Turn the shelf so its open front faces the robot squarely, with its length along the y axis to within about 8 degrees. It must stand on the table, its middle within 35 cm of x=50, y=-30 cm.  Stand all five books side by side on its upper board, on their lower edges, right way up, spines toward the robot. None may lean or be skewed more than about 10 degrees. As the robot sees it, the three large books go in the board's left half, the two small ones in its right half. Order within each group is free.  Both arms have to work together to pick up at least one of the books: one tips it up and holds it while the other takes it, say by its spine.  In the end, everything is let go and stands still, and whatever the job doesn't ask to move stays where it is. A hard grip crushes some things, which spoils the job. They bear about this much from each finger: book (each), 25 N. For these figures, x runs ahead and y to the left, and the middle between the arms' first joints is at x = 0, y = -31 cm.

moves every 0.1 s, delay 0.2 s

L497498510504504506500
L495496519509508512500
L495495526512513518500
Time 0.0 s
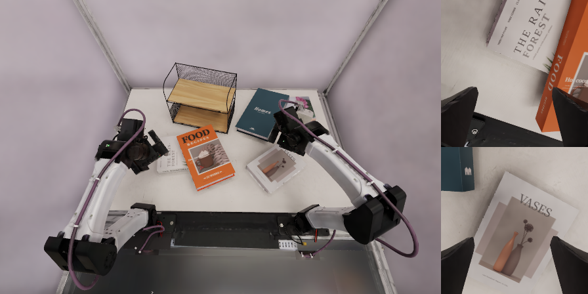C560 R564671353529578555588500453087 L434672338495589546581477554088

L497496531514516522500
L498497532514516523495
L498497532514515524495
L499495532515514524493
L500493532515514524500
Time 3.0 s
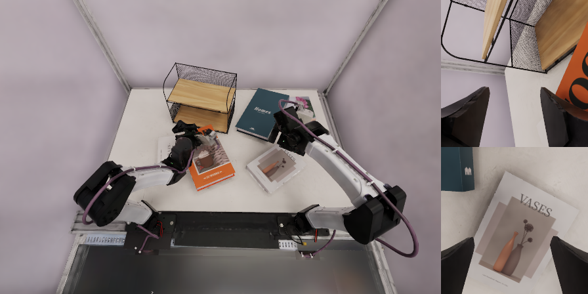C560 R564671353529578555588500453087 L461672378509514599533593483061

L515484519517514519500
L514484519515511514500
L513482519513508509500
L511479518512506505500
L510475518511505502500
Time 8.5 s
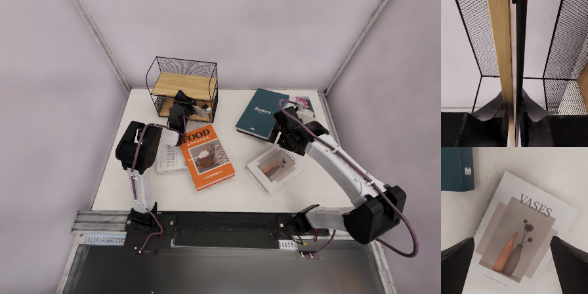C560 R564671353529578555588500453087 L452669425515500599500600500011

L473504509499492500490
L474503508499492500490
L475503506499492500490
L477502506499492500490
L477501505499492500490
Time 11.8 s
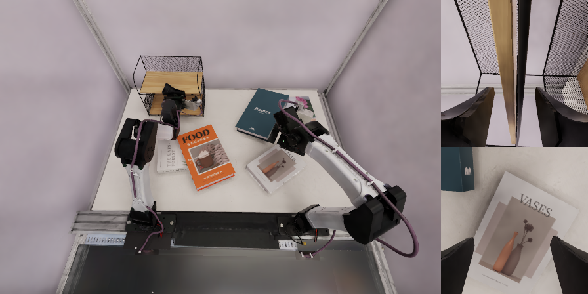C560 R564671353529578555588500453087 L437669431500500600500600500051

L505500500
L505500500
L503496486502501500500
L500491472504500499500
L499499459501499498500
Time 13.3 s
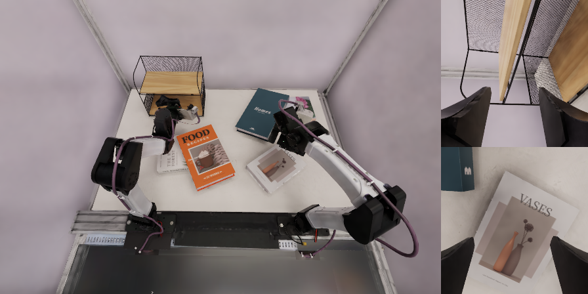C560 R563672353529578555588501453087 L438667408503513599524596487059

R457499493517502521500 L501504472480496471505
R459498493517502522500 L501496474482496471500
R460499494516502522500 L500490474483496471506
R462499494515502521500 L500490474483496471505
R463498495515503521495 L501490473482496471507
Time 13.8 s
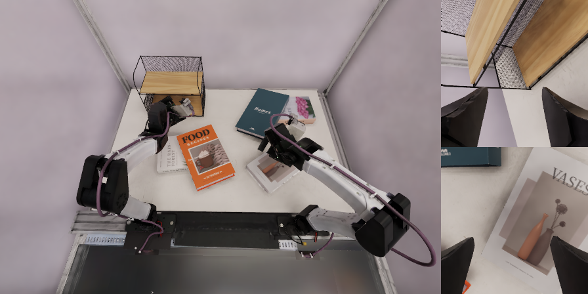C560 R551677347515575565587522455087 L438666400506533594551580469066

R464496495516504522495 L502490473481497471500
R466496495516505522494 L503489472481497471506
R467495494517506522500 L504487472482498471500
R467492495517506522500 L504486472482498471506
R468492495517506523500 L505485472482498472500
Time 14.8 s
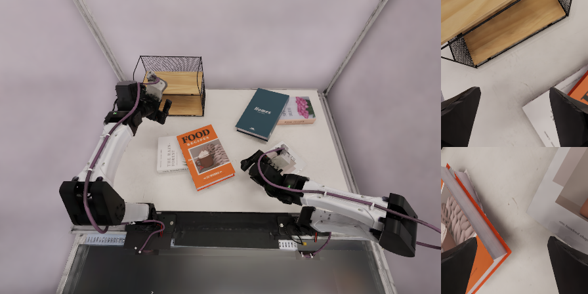C560 R527685334487557581570563468081 L435653388526555580587522456083

R470485493515501523495 L509485472482496471500
R471485492515500523495 L509488473480497472500
R471484492515499522500 L509489474480497472500
R474484491513501524500 L509489475479497472500
R476482490512502526500 L510489473479497471500
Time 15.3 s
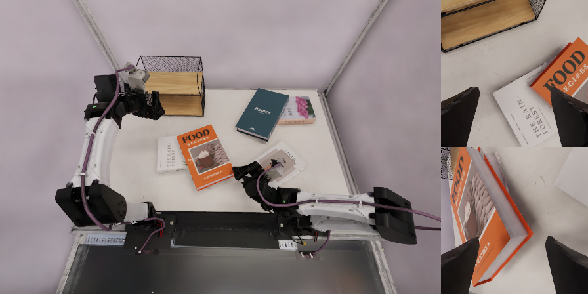C560 R516686329473541587557580480075 L434645381539557573591488461085

R480484488509505527500 L510486473480498471500
R483486486507507527500 L510485473480498471500
R486487487504510527500 L510484474480498471500
R488489487503511526500 L510483474480499470500
R489491487502511524500 L509482476481498471500
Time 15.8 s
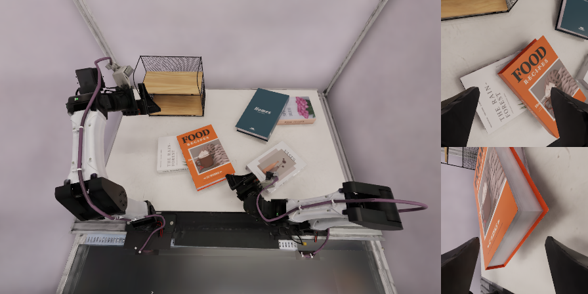C560 R508687322465526590541591490075 L434639375551556565585456471085

R487492487501510523500 L507481477482498472500
R483491488501509523500 L507481478483498474500
R480488490501507522500 L507482480484499476500
R483488492501506520500 L507486482486500479500
R486490497501504516500 L507489485488500482500
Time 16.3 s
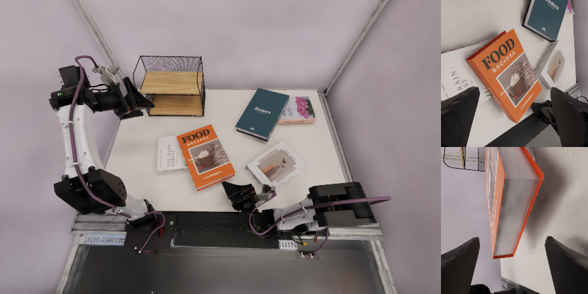C560 R503690315467519592523597489075 L432632370563551559570430485085

R488492501501503514500 L506492487490500485500
R488494503501503511500 L506492489492500488500
R489494504501502509500 L505492491494500490500
R489493503501502508500 L504492492494500491500
R489494504501501508500 L503493493494500491500
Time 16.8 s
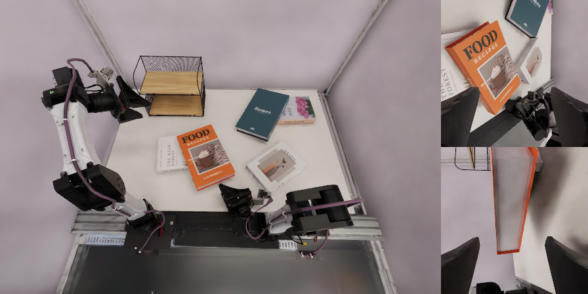C560 R499692314466515593512599489075 L432630367568548555560420494085

R489496505501501506500 L503493493494500491500
R491496505501501505500 L504495493495500492500
R492493504501501505500 L505495493496501493500
R493491502500501504500 L505495494497501493500
R493492502500501503500 L505496494497501494500
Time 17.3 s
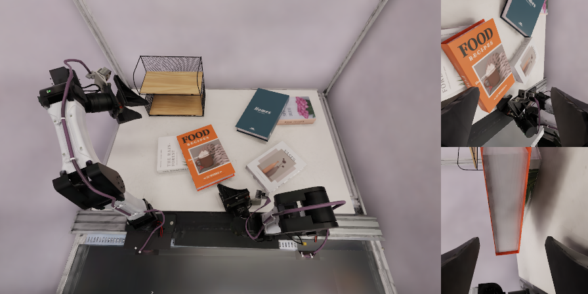C560 R498694314466513593508599489075 L431629367570546555557418497085

R494494502 L505496495497501494500
R495494502 L505496495497501495500
R497495502 L504497495497501495500
R499497502 L503498497498500497500
R500498502 L502499498
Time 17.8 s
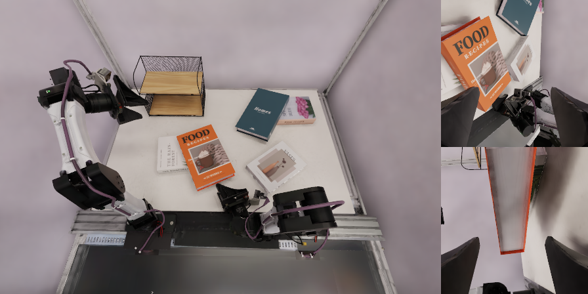C560 R496692315466512593505599489075 L432628366571545554554416498085

hold
hold
hold
hold
hold
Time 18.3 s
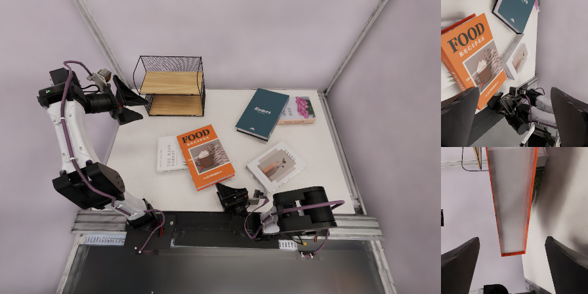C560 R496692315466512593505599489075 L433627365572544553552415500085

hold
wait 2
R491499510501497502500
R483497519501495503500
R481500527501495502500
R481503526500495500500
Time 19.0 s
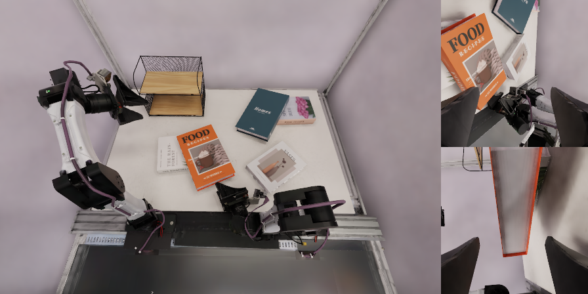C560 R495691317467511594504599490075 L433627365572544553552415500085

R486503523500496500500
R490504523500499501500
R493506514500499500493
R494507506500498500493
R495505498499497500486
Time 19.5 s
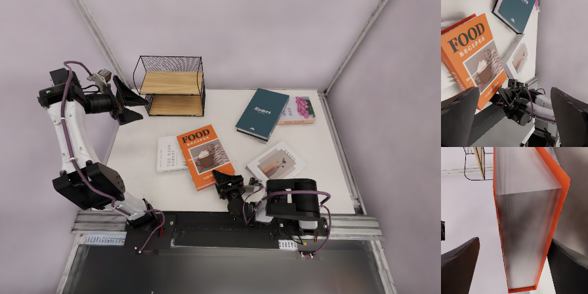C560 R492691329469511594503599490074 L433628365572544553552415499085

R496504496499497501486
R496505497499497501486
R497505497499497501486
R497504497500498501486
R498502498500499501486
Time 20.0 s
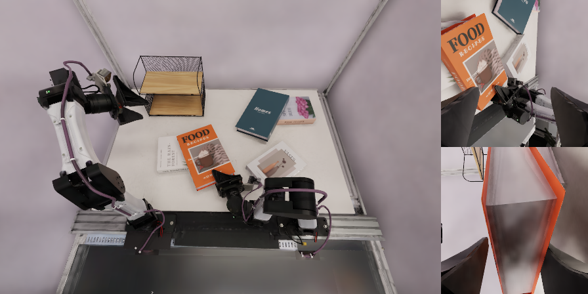C560 R491692330468511594504599490053 L433627365572544553552415499085

R499499499500500502486
R499498499500500501486
R499499499500500501486
R500499499500500501486
R500499500500500501486
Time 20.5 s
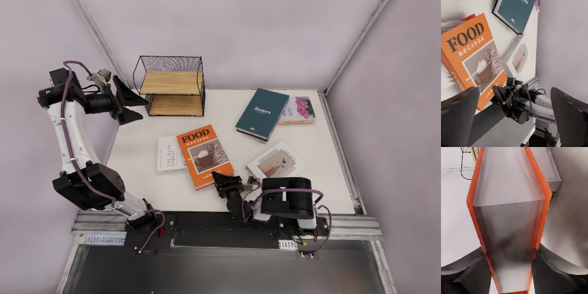C560 R491693330467511594504599490038 L433627365572544553552415499085

R500499500500500500493
R500500500500500500493
R501497500499500497493
R503494500499500493490
R500483499498498493490
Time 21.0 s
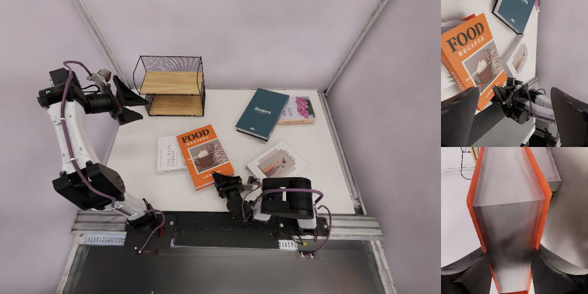C560 R491693330467511594504599490037 L433627365572544553552415499085

R497474497499496494490
R490455502500494504490
R483440507502493513490
R476436520503492519490
R473434529504492523490
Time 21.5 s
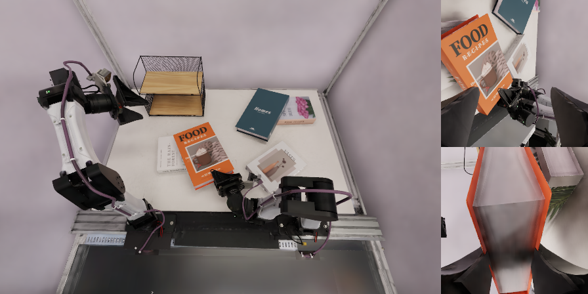C560 R490684329463512592504599489037 L433627365572544553552415499085

R471441538505492525490
R469444541505492528490
R467450542505491528490
R468453541506491527490
R475458532506491523490
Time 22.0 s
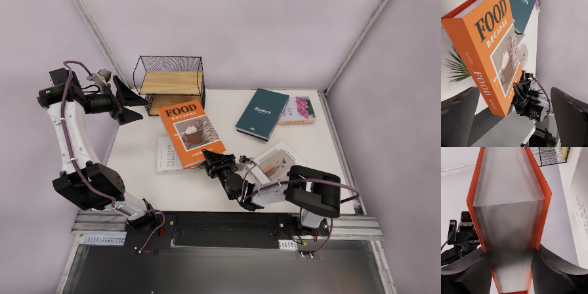C560 R480664343458498591478597492037 L433627365572544553552415499085

R482462522505493519490
R488469513505494514490
R491474509504495511490
R493477509504496510490
R495481509503497509490
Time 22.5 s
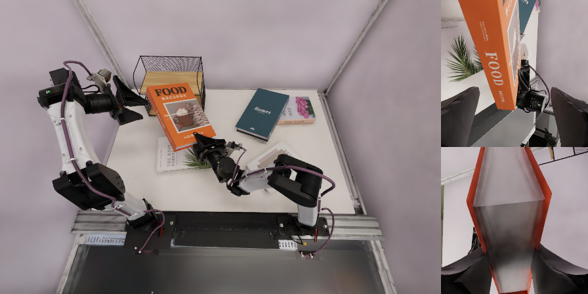C560 R472656355455487588461592493037 L433627365572544553552415499085

R496481509503498508490
R497480509503498508490
R497480508504498508490
R498481508504498507490
R499484505503498506490
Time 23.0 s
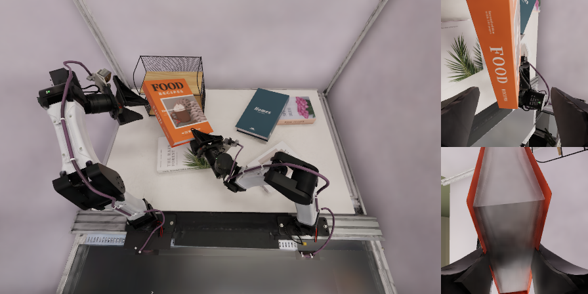C560 R470654358455485588456590493037 L433627365572544553552415499085

R500485503503498506490
R500484501503498506490
R500484501503498505490
R500484501503499505490
R501484501503499505490
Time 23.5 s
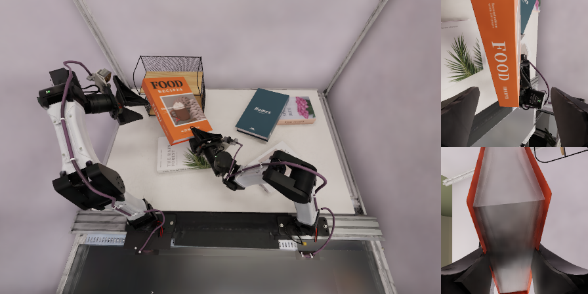C560 R469654360454484587455589493037 L433627365572544553552415499085

R501485501503499505490
R502489501502499504490
R501494500
R500498499
hold
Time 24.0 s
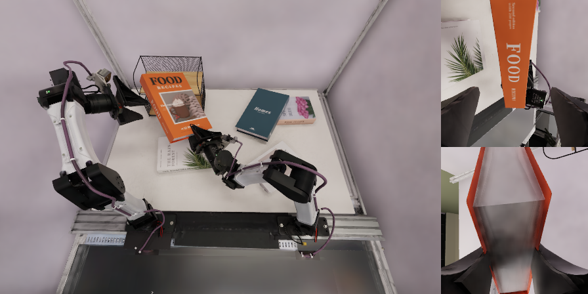C560 R469650360454480587452587495037 L433627365572544553552415499085

hold
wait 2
L506502514501499500500
L513504527503497501500
L514503529503496502500
L517503527504496501500
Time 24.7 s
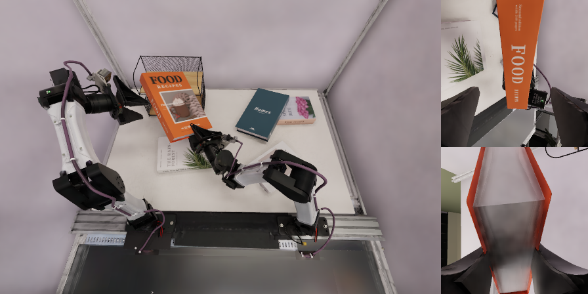C560 R470650360454479586451587495037 L433628366572544553552415499085

L517501524505496501500
L521505516503498500500
L524506510502501500500
L517501506502501500493
L507496504503499500493
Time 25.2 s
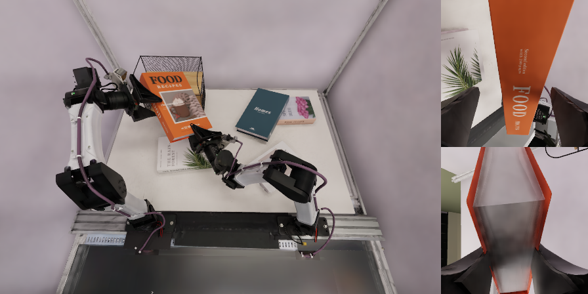C560 R470650360454479586451587495037 L442634373573545552552415500085

L500492503504498501486
L498492502503498501486
L498493501503498501486
L498492501503499501486
L499492501503499500486
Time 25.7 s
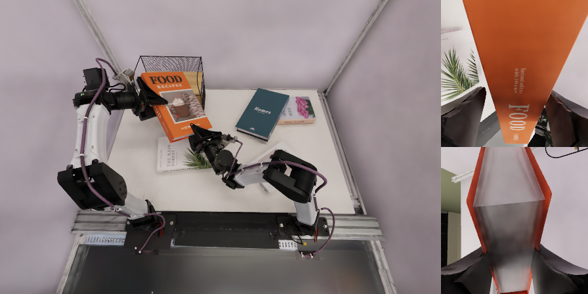C560 R470650360454479586451587495037 L446636374574545551552415500068

L499494501502499500486
L499496501502499500486
L499497501501499500486
L499499501501500500486
L499500500500500500486
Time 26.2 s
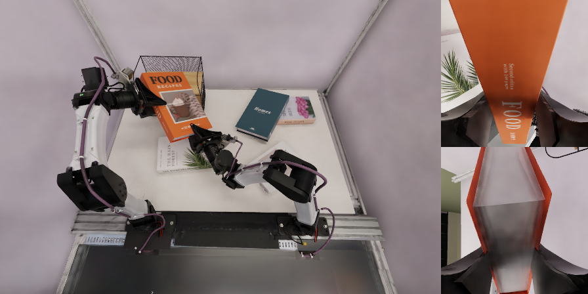C560 R470650360454479586451587495037 L446634374573544552552415498044

L499501500500500500486
L499501500500500500486
L499500500500500500486
L499500500500500500486
L500500500500500500493
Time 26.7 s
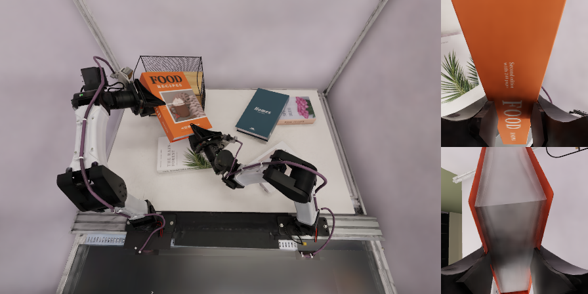C560 R470649360454479586450587495035 L446634375573544553552415498033

L500500500500500500493
R500501501500500499535 L500500500500500500493
R500501501500500499535
R500501500500500499528 L500500500500501500486
L501500500500501500493
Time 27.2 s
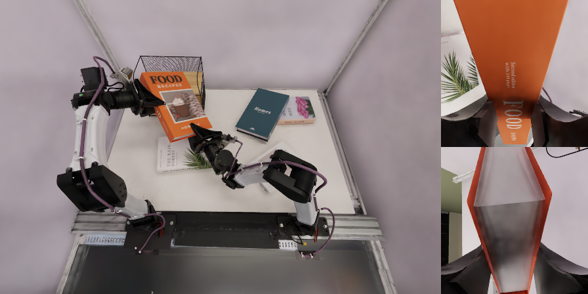C560 R470649360454479586450587495054 L445634375573544553552415498035

L501500500500501500493
L501500500500501500493
hold
R507500492501502500500
R515500484501503502500
R521502476501504502500
R525502470501503503500
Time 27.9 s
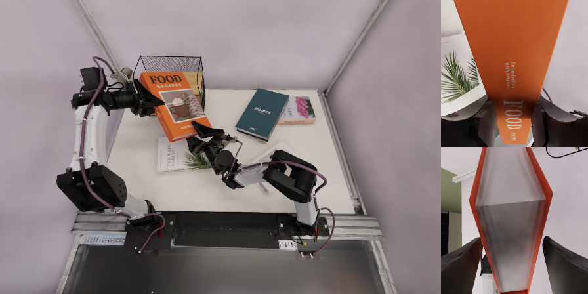C560 R470650360455479587451587495069 L445634375573544553553415498035

R521500466501501502500 L491498503506498506490
R519502466500499501500 L482496506511495511490
R514501476 L474492504516492516490
R510499487 L469487501520489520490
R508496496501502502500 L469480497524488522490
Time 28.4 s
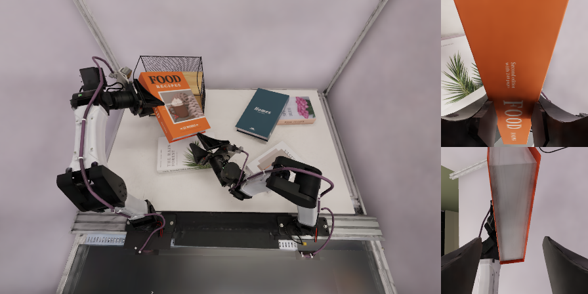C560 R475654349453481586453588494069 L443635375570545555556417497035

R508496498501502502500 L470479495525488523490
R507497498 L470483496524488523490
R507498498 L468488500522488522490
R506499499 L466490502521487522490
R504499499 L466488502521486522490
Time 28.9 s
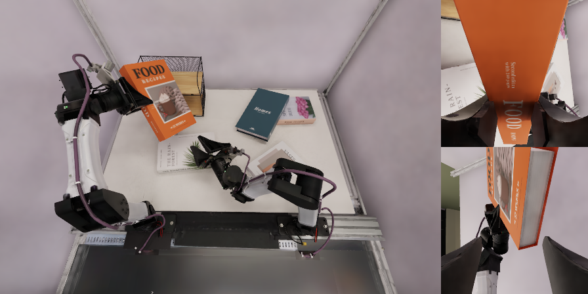C560 R476654347453480586452588494069 L434627372553542574574435485035

R502497498 L465484502522486523490
R500498498 L465481501523486523490
R500499499 L464478502524486524490
L464477503524485523490
L466478504523486523490
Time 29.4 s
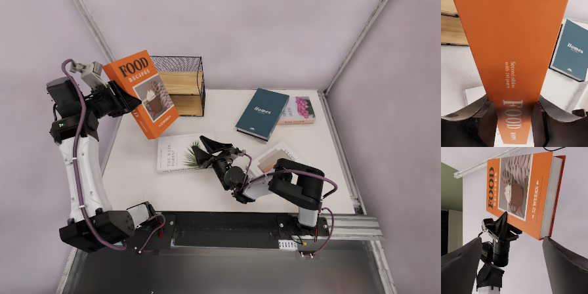C560 R477653347455479587451587495069 L425623370533534588589458483035

L467478504523486522490
L468479505522486521490
L469480505522486520490
L476482506517488515490
L481483510514490512490
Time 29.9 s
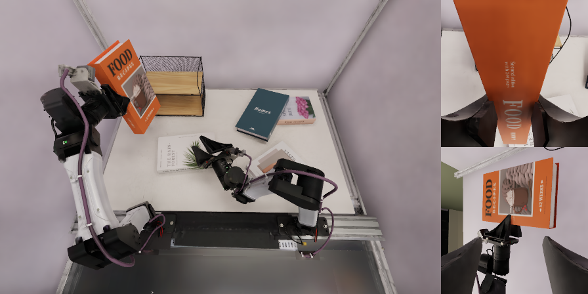C560 R477653347454479587451587495069 L416618369516520597598483487035

L485484513512492508490
L488487514510493506490
L490492515509494505490
L491495515507495504490
L490496516507495504490
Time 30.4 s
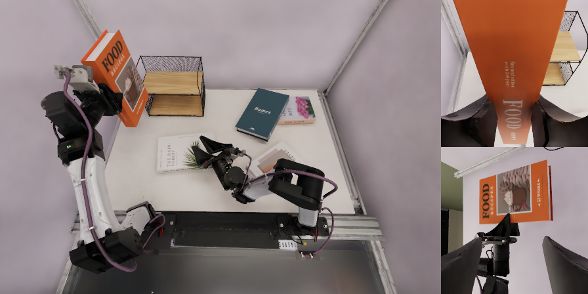C560 R477653347454479587451587495069 L413614371508509599600495492035

L490496515506495503490
L491496513506495503490
L493497509505495502490
L494497506505495502490
L494497505505496501490
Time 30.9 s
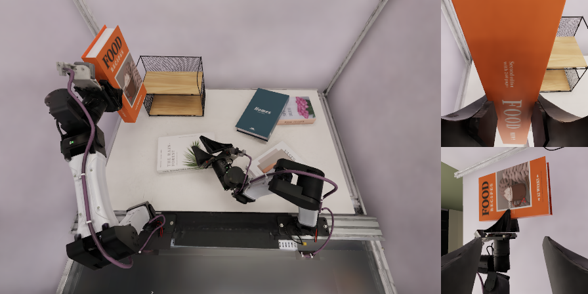C560 R477653347454479587451587495069 L412614375507507600600498493035

L494498505504496501490
L494498504504496501490
L495497503504497501490
L496496502503498500490
L498495501
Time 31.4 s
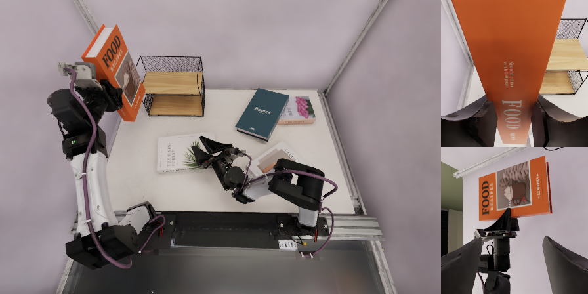C560 R477653347454479587451587495069 L411614376504505600600499496035

L499496500
L501498500
hold
hold
hold
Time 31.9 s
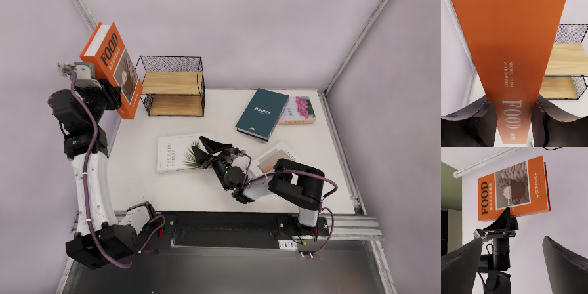C560 R477654347454479586451587495069 L410613377503502600600500497035

L499497511502499500490
L497494522505498500490
L497495535505498500490
L497497542504498500490
L498496545504498500490
L499489545505498501490
L499480531507498501490
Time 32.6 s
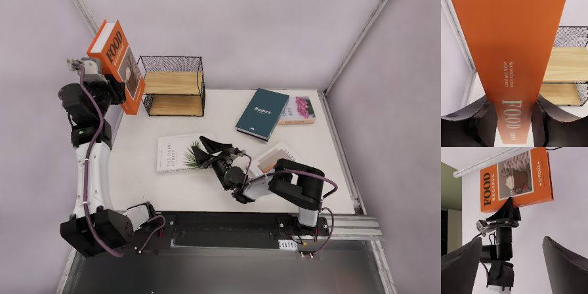C560 R477654347454479586451587495069 L410617387503503600600500497035

L499482530508499501490
L499487531508499501490
L500487527507500501490
L501495532505500501490
L502497533505501501490
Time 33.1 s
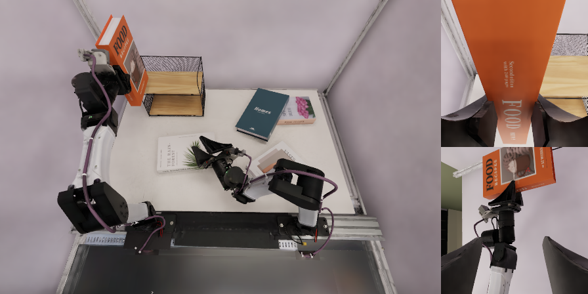C560 R477654347454479586451587495069 L410620401502502600600500498035

L501489527506500501490
L500493529505501501490
L498495529505501501490
L498489524506501501490
L498494523505501501490
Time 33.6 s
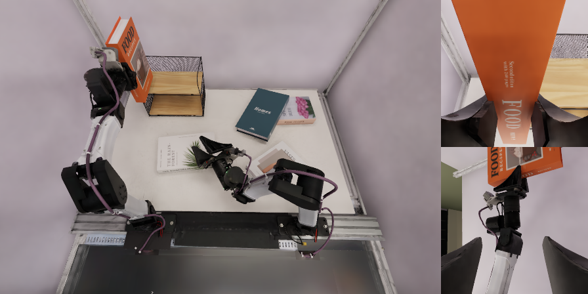C560 R477654347454479586451587495069 L411626412503503600600500497035

L499495520504501500490
L499490519505501501490
L499490518504501500490
L499491515504501500490
L499491513504501500490
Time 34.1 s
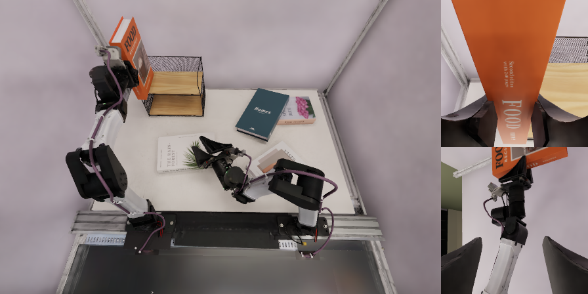C560 R477654347454479586451587495069 L409631420503503600600500497035

L500492512503501500490
L500493510
L500496508
L501499505
L501502504500501500490
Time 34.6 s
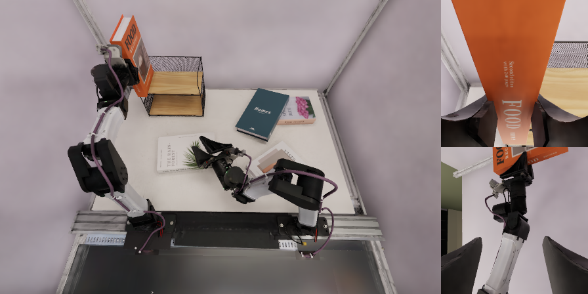C560 R477654347454479586451587495069 L408631424503502600600500497035

L501503503
L501503503
L501502503
L501502503
L501502502
L501502502
L501502502
L501502502
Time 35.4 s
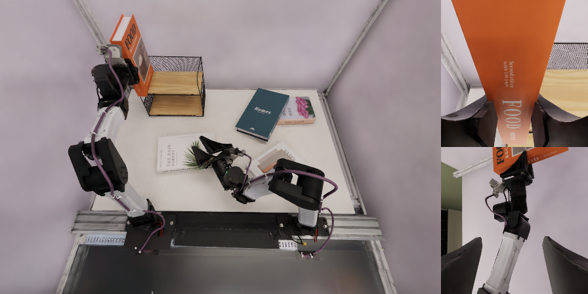C560 R477654347454479586451587495069 L408631424503501600600500497035

L501502502
L501502501
L501502501
L501502500
L501502500
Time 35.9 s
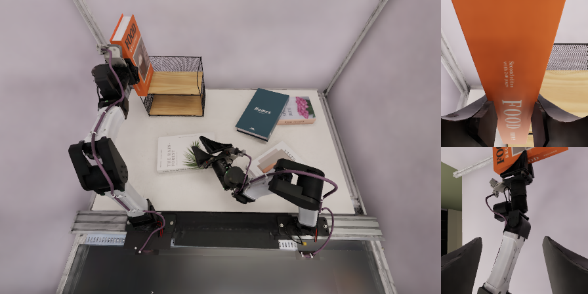C560 R477654347454479586451587495069 L408631425503500600600500497035

L501502500
L501502500
L501502500
L501502499
L500502499
L500502499499500499530
L501502499499500499530
L501502499499500499524
hold
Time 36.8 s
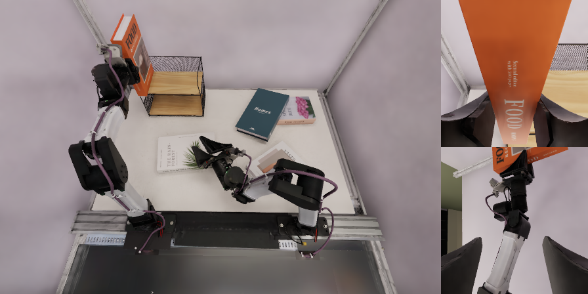C560 R477654347454479586451587495069 L408631425503501600600500497051

hold
hold
L500498500
R511505504502496495500 L500498488501501500500
R521510508504491489500 L501498475501502501500
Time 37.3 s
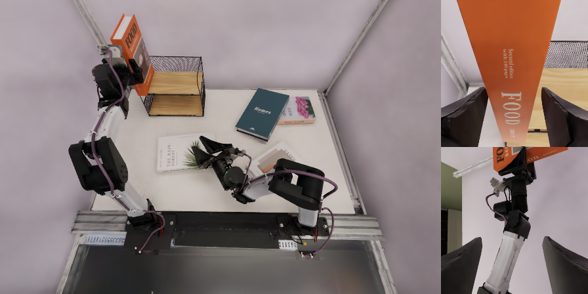C560 R477654347454479586451587495069 L408632425503502600600499497064

R533512513504491486500 L500501467500502500500
R539506518505492487500 L499497463500501500500
R536505515505493488500 L495491464501500500500
R521506507504493490500 L494493472
R521510507503494490500 L500503472497498498500
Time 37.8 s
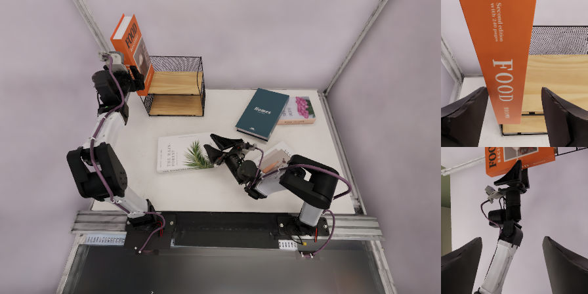C560 R489657352448484584462592494069 L410635418506505600600498494064

R523510508503494490500 L505509470493498495500
R534511513503495489500 L509514465490497494500
R528506512503497491500 L507509470492497495500
R527505510504496491500 L515506474491497494508
R526507508504494490500 L523507479489497493508
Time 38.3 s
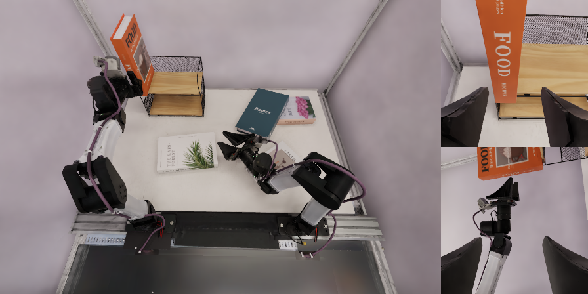C560 R501661357443489582472596494069 L411635409506509599600495495064

R533511510503494489500 L530510479485497492506
R529508511503497491500 L523506482488496494500
R527507508503496491500 L521496484490496495506
R527508507503495490500 L522488487493496495506
R535510510503495489500 L528484488494497494500
